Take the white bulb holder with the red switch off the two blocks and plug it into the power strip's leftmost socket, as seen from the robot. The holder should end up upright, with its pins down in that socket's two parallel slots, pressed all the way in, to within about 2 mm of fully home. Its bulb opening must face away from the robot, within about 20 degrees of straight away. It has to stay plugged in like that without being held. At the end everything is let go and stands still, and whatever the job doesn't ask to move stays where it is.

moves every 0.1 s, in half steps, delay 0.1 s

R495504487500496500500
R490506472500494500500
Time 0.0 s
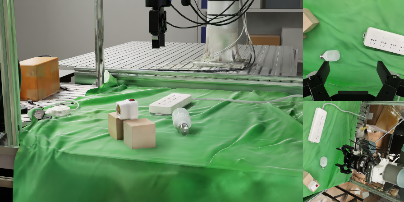C512 R503532572502600496482497402087

R476516430501480503500
R463524395502468504500
R451532357502450504500
R440538330503436507500
R437546313504428508500
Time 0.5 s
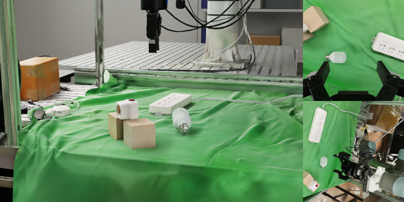C512 R498535558500600497497497400087

R433552305504422508500
R437562313504430508500
R442570324504438505500
R454578359502458504500
R465584388501474503500
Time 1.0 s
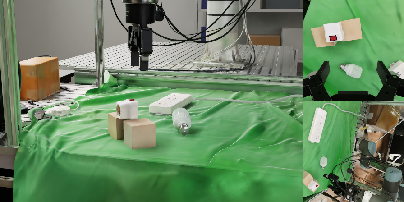C512 R489544530497600499533500406087

R478576426500486500500
R486564457500492500500
R493544475
R496528488
R499516494
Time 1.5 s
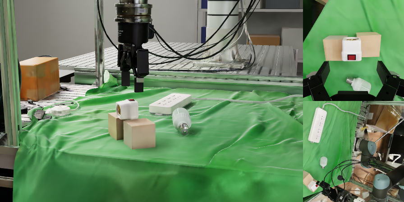C512 R486553521497600499539500408087

R499508497
R501504498
hold
hold
hold
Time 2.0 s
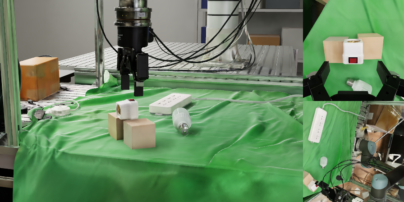C512 R486555521497600499539500408087

hold
R500508500
R502520501
R502534501
R499546502
R499548502
R499548502
R499538502500502500492
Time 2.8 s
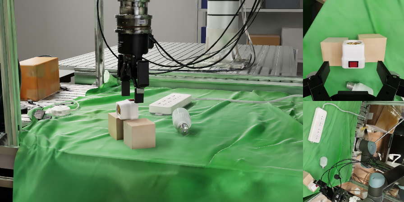C512 R486560521497600499539500408087

R499530502500502500492
R499520502500502500460
R500512500500500500460
R500506500500500500460
R500504500500500500460
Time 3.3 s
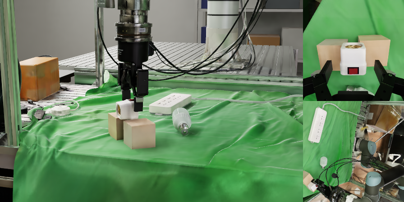C512 R486563521497600499539500408066

R499502502500500500460
R499502502500500500460
R499502502500500500460
R499502502500500500460
R499502502500500500460
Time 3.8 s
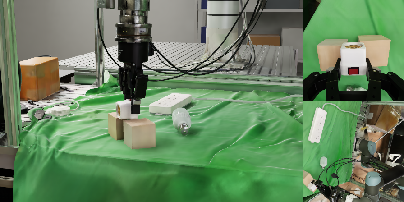C512 R486563521497600499539500408045

R500502500
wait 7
R502486501
R502472501
R501438503
R499408504
R509400533502508501490
R520406562500516500490
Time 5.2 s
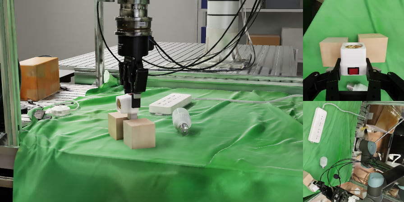C512 R486557521498600499539500408045

R534426609500532500490
R547446647500546500490
R555464674501558498490
R563480690499568497490
R568490698501576496490
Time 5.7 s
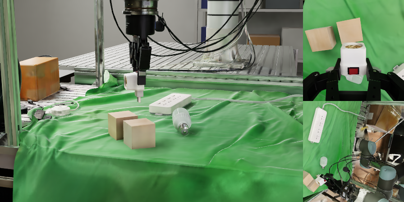C512 R492548541498600499519500402045

R568496700501580496490
R570498701501580496490
R570500701499578497490
R566512689501570498490
R563524677501562498490
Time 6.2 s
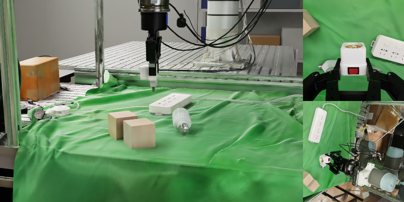C512 R502548571500600500478500402045

R550544642501546498490
R537560608501532498490
R525558569500520500490
R516554540500512500490
R508538520
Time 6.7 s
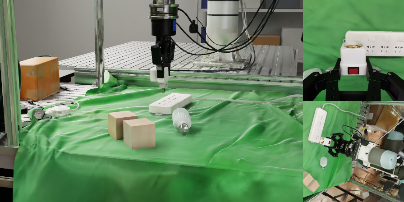C512 R508555589500600500460500409045

R503524509
R501512506
R501506503
hold
hold
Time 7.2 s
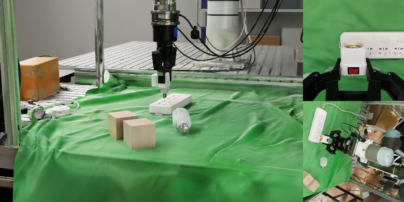C512 R508558590500600500458500409045

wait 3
R500500500
R500502500
R500504500
R499506497
R499508497
R499510497
R499510497
R499508497
R500508500
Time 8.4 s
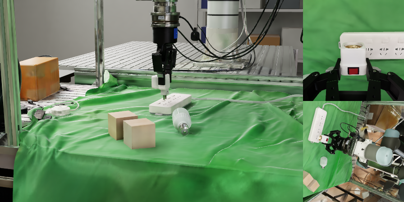C512 R508559590500600500458500409045

R500508500
R500508500
R500508500
R500508500
R500508500
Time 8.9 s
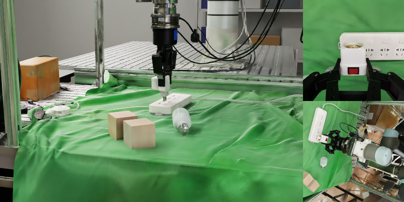C512 R508560590500600500458500409045

R500508500
R500508500
R500508500
R500508500
R500508500
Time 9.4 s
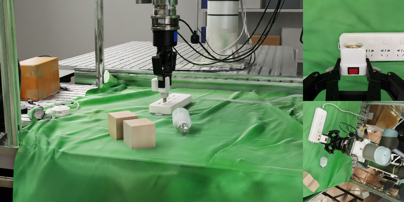C512 R508561590500600500458500409045

R500508500
R500508500
R500508500
R500508500
R500508500
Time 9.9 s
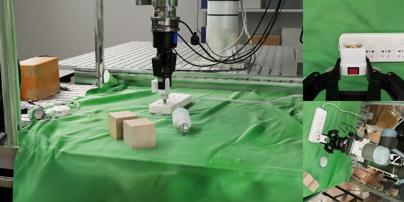C512 R508563590500600500458500409045

R500508500
R500506500
R500506500
hold
R500500500
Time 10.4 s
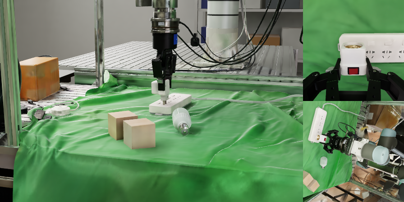C512 R508563590500600500458500409045

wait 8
R499502502
R500506500
R500506500
R500508500
R501510498
R501512498
R501510498
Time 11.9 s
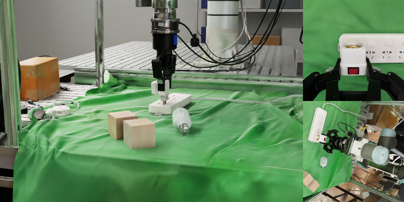C512 R508564590500600500458500409045

R501512498
R501512498
R501512498
R501510498
R501512498
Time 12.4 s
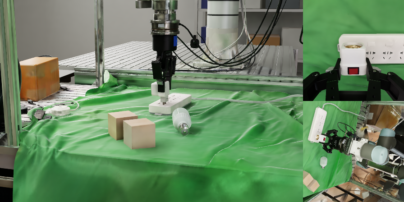C512 R508565590500600500458500409045

R501512498
R501512498
R501510498
R503512499
R503512499
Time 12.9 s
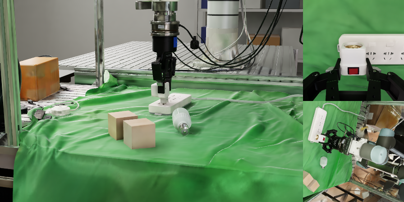C512 R508566590500600500458500409045

R503510499
R503510499
R503508499
R503506499
R503506499
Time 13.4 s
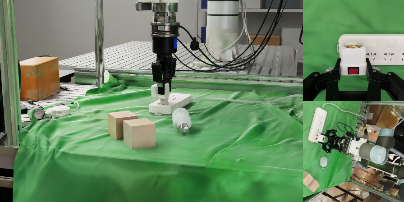C512 R508566590500600501458500409045

R503504499
hold
hold
hold
R501502498500500500526
R501502498500500500526
